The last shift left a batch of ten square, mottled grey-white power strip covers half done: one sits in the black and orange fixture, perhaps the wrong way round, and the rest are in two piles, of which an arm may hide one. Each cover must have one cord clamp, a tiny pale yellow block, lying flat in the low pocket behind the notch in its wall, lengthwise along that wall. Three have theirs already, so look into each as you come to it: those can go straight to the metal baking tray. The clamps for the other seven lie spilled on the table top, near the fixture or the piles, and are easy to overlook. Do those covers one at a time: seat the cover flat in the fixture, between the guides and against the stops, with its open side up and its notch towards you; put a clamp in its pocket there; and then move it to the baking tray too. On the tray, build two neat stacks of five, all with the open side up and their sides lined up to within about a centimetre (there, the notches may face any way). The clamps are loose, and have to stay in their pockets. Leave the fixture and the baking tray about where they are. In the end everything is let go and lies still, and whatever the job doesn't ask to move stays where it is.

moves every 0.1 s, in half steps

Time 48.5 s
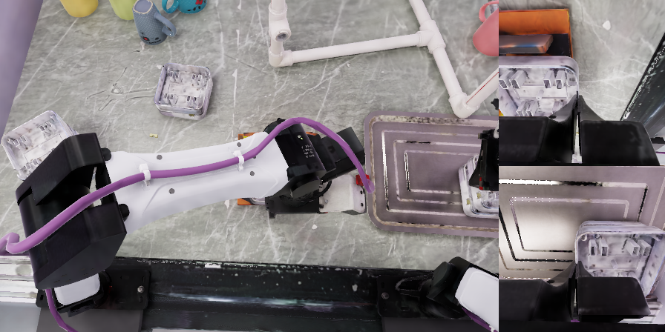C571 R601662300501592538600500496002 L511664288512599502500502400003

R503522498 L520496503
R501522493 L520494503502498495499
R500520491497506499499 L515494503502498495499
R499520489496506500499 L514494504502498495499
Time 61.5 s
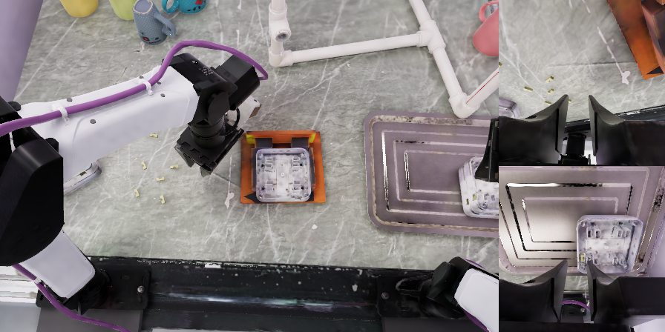C571 R601651300503593538600500494030 L471664308492600504584508447030

L451488518493400483500
L454490521495402482500
L469494518496412481500
L481502515497424479500
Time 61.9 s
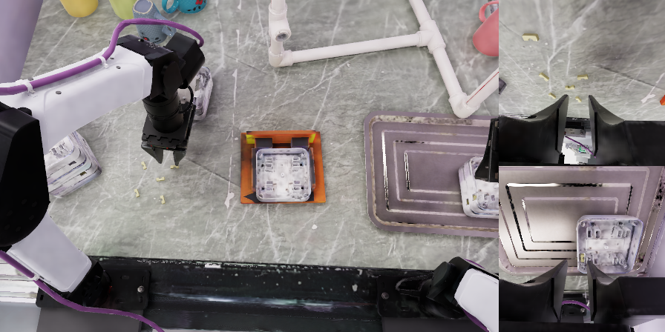C571 R601651300503593538600500494030 L455666313490599496599510491030

L505508509499446478500
L524514507501462477500
L543514508505478476500
L553512509505486476500
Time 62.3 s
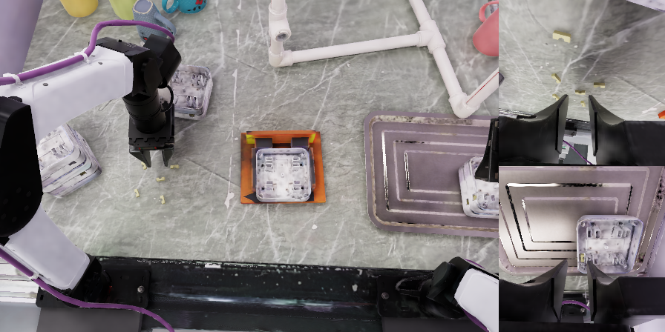C571 R601651300503593538600500494030 L450669312490599493599510509030

L554504511506490478500
L554496511506492478500
L553492509506494478500
L552490507506494478500
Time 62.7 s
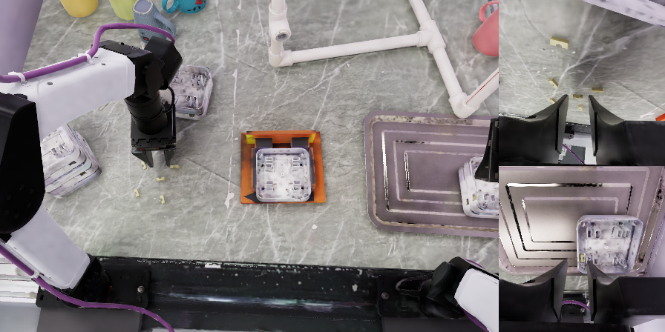C571 R601651300503593538600500494030 L450671313491599493599510510030

L551490506506496478500
L551490506504496479500
L546490504504496479500
L536488503502498483500
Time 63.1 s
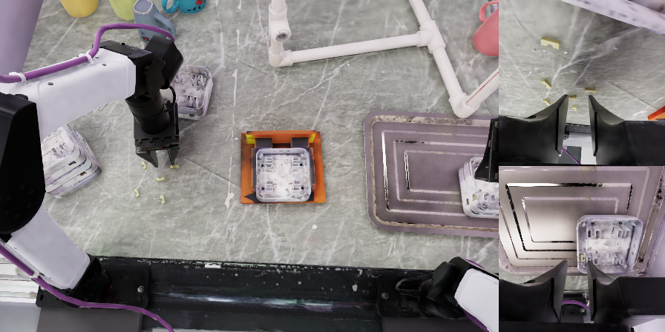C571 R601651300502593538600500494030 L453671313496600494599505513030

L529488502502500487500
L517488502502500492500
L509490504504500495500
L504490507
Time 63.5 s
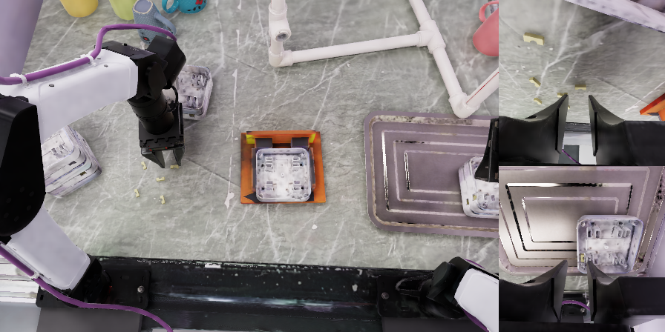C571 R601651300502593538600500494030 L456670313500600494599501514030

L499492507
L497498504
L497500502
L497500502
L497500502
L497500502
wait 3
L499502503
L499506503
L502510503501504502500
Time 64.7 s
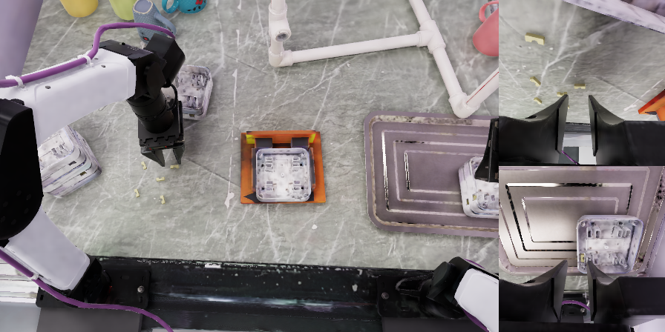C571 R601651300502593538600500494030 L456670314501600495599500514030

L504516503
L504522503
L504528500
L502532495
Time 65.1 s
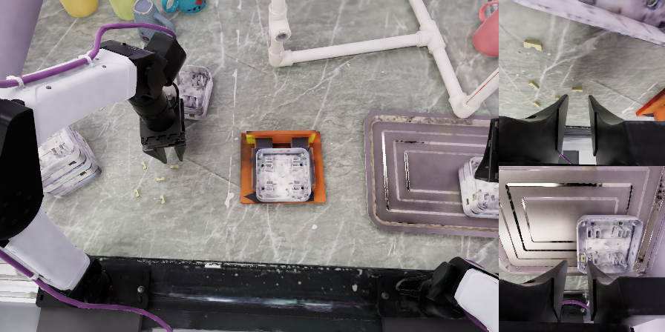C571 R601651300502593538600500494030 L457670315501600498599499513030

L500536491494502501500
L497536486492502502500
L495534482490502503500
L495530482490502503500
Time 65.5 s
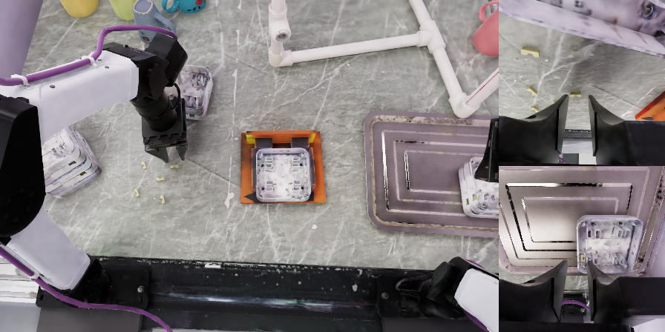C571 R601651300502593538600500494030 L457671316502600499599499513030

L495526482490502503500
L495526482490502503500
L494526481490502503500
L495522482490502503500
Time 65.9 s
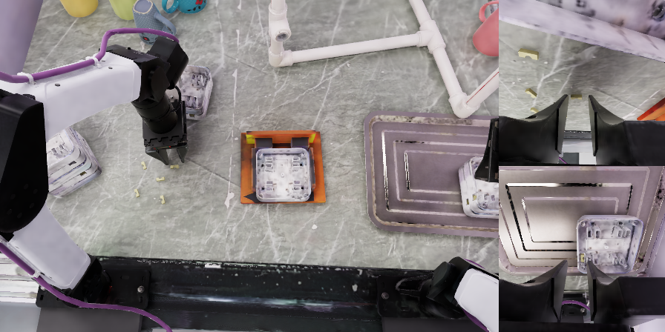C571 R601651300502593538600500494030 L457674315501600497599500513030

L498514488494502501500
L500504496
hold
hold
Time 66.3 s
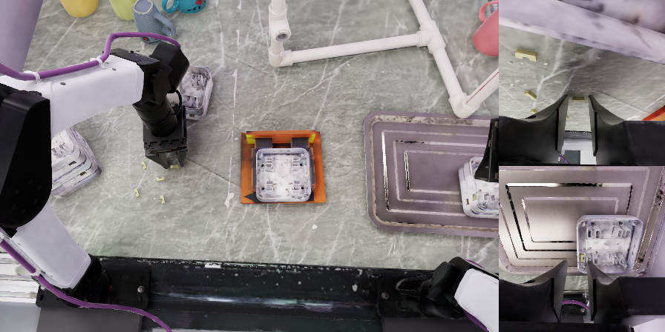C571 R601651300502593538600500494030 L457675314500600495599501512030

hold
hold
L503498501500500500479
L503498501500500500479
L503498501500500500486
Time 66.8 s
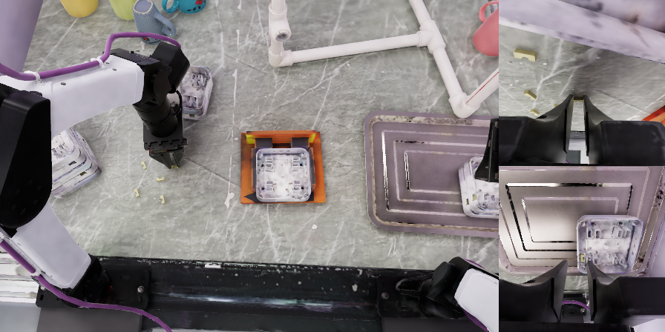C571 R601651300502593538600500494030 L457675314500600495599501512016

L500498500500500500495
L500498500500500500494
L500498500500500500494
L501498502500500500504
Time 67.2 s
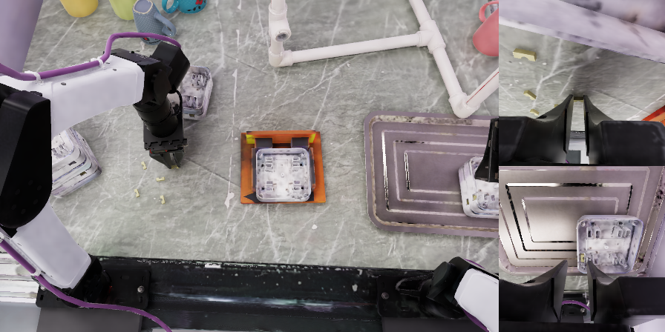C571 R601651300502593538600500494030 L457675314500600495599501512016

hold
L501494502
L501488502
L504474503
L507458501
L532436496
L556420489503502498500
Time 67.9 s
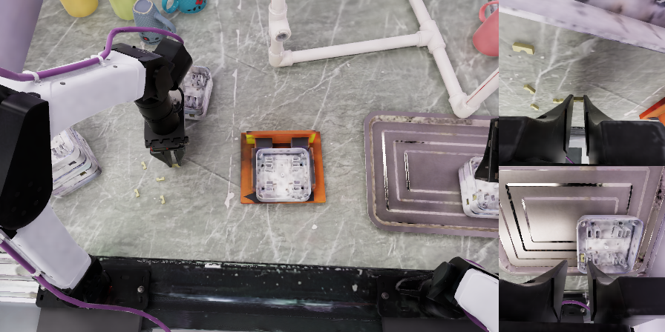C571 R601651300502593538600500494030 L459671314500600494599501510016

L597412478503502498500
L625412465502502499500
L651426455497500499500
L661442447496496500500
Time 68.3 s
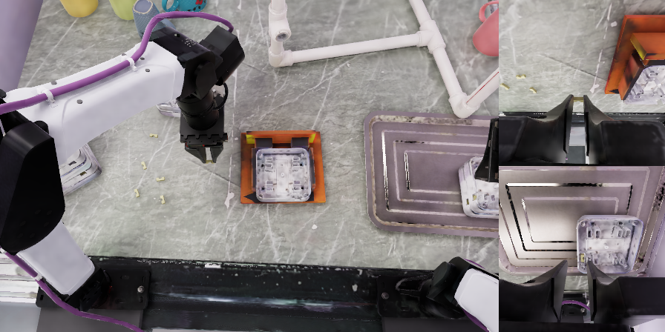C571 R601651300502593538600500494030 L481658311503600500600498502016

L664472445490494503500
L660494443488492507500
L646510450490490508500
L630516457492490507500
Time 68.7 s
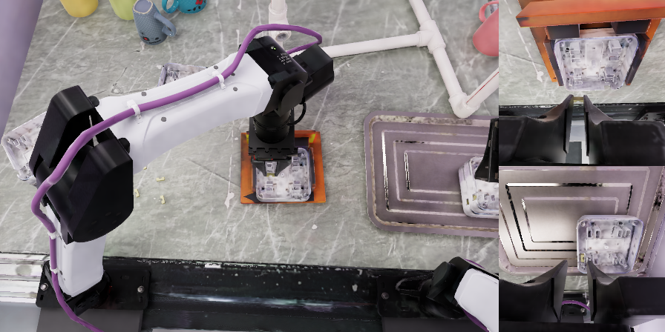C571 R601651300502593538600500494030 L509657303502600497600497497016

L590524468494490506500
L561530478494490506500
L524534489494490506500
L506534499496490505500
